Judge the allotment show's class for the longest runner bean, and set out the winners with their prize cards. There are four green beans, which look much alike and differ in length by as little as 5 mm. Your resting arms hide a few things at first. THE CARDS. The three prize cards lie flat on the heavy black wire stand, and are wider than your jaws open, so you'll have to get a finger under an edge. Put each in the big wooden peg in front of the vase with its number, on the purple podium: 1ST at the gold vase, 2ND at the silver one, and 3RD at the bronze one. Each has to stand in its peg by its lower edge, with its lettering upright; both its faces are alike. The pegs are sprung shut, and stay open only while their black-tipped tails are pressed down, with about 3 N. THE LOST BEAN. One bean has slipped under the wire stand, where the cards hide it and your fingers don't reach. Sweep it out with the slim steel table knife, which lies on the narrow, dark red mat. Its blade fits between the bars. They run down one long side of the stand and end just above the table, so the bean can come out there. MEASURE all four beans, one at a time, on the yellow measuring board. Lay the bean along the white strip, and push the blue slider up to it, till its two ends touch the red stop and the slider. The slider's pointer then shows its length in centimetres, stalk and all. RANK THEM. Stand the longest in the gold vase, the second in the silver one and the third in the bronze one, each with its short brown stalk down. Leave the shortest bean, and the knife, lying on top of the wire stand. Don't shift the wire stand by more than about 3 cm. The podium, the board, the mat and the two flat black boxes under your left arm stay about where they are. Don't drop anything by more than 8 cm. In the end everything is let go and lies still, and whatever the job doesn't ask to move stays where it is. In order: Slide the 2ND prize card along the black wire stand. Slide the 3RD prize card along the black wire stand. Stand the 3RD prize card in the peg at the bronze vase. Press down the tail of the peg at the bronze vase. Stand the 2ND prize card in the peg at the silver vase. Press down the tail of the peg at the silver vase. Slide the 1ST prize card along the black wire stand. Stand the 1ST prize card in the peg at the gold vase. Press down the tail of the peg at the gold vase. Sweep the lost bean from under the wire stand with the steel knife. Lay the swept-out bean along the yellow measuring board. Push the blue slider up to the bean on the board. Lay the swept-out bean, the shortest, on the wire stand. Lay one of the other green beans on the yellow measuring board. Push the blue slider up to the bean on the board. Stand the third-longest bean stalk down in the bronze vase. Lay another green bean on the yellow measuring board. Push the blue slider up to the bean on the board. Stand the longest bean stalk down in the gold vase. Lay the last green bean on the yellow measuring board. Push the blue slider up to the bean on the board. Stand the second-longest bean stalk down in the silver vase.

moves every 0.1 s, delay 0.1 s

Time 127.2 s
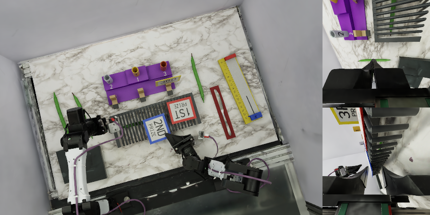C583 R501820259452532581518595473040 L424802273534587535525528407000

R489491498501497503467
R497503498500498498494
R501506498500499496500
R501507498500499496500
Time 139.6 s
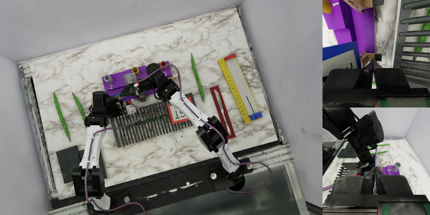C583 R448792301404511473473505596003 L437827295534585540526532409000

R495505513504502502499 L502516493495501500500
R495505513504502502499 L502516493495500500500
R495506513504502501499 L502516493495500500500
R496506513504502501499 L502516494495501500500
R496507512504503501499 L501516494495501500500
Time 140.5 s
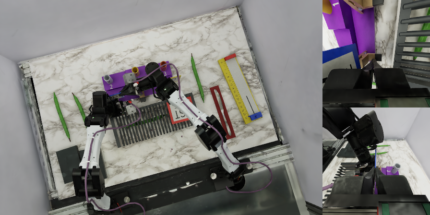C583 R447793302405510471471503596003 L437827295534585540526532409000

R500499509503504500499 L502516494495501500500
R500497509503504501499 L502516494495501500500
R500497508502504501499 L502516493495501500500
R500496506501503501499 L501516494495501500500
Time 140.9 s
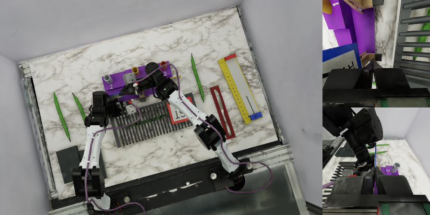C583 R447795302405511472472502596003 L437827295534585540526532409000

R501496505 L502516494495501500500
R501497503 L502516494495501500500
R501498502 L502516493495501500500
R501498501 L502516494495500500500
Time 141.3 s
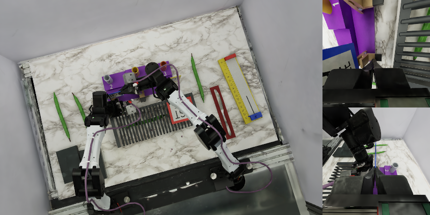C583 R447794304404511474474500597003 L437827295534585540526532409000

R501498500 L502516494495500500500
L501516494495501500500
L501516494495501500500
L502516494495501500500
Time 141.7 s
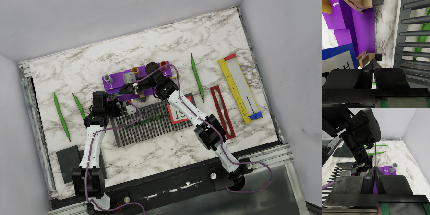C583 R446794304404511474474500597003 L437827295534585540526532409000

L502516494495501500500
R502500501 L502516494495501500500
R502500502 L502516494495501500500
R502501503 L502516493495501500500
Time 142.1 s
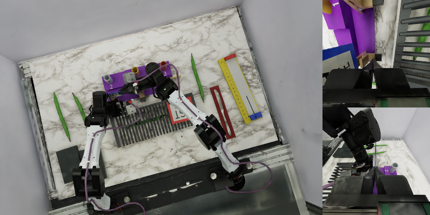C583 R446794304404511474474501597003 L437827295534585540526532409000

R502502503 L502516494495501500500
R502501503 L502516493495501500500
R502501503 L502516493495501500500
R502501503 L502516494495501500500
R502502503 L502516494495501500500
R502502502 L502516494495501500500
R502503502 L501516494495501500500
R501504500 L501516493495501500500
R501505499 L502516493495501500500
R500505498 L502516494495501500500
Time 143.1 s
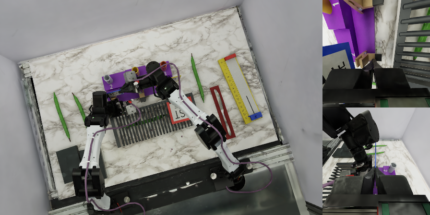C583 R447793305404510475474500597003 L437827295534585540526532409000

R500504498 L502516494495500500500
R500502498 L501516494495500500500
L501516494495501500500
L502516493495501500500
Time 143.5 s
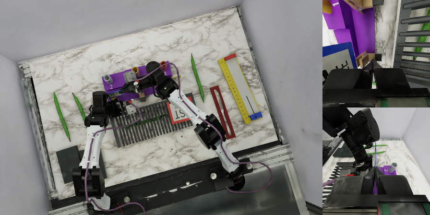C583 R447794305404510474474501596003 L437827295534585540526532409000

L501516494495501500500
L502516494495501500500
L502516493495501500500
R500503501 L502516493495501500500
R501506502 L502516494495501500500
R501509502 L502515494495501500500
R500511502 L502516494495501500500
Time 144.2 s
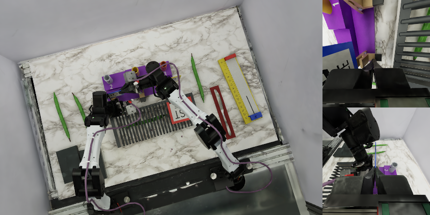C583 R447794304404510474474501596003 L437827295534585540526532409000

R500511502 L501516494495501500500
R501511502 L501516494495501500500
R501512502 L502516493495501500500
R501511502 L502516494495500500500
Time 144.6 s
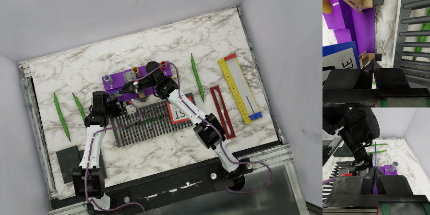C583 R447796305404511473473502596003 L437827295534585540526532409000

R501511502 L502516494495500500500
R501511501 L502516493495501500500
R501509501 L501516493495501500500
R502509501 L502516493495501500500
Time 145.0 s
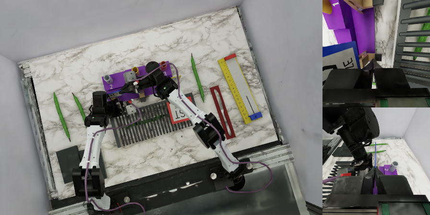C583 R447797305404511473473502596003 L437827295534585540526532409000

R502509501 L502516494495501500500
R501507501 L502516494495501500500
R501504501 L502516494495501500500
R501502501 L501516494495501500500
